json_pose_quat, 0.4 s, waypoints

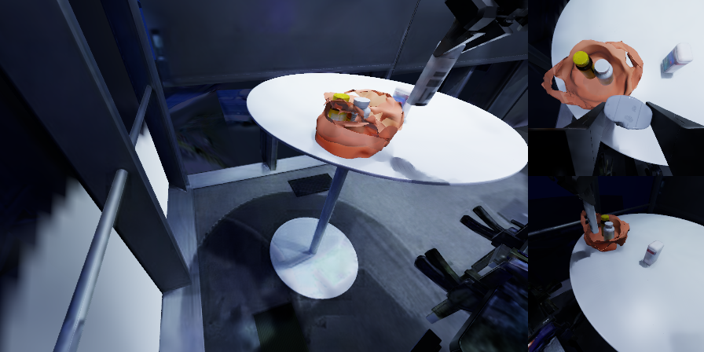R 410 -9 225, 53 -7 -84, -14 -99 0, 43. Camera 213 535 279, 64 -44 -63, -54 -84 4
{"arm": {"position": [0.410, -0.009, 0.225], "rotation": [0.019, 0.958, -0.070, 0.278], "gripper": 0.043}}

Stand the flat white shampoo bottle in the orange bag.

{"arm": {"position": [0.412, 0.024, 0.246], "rotation": [0.005, 0.956, -0.015, 0.291], "gripper": 0.038}}
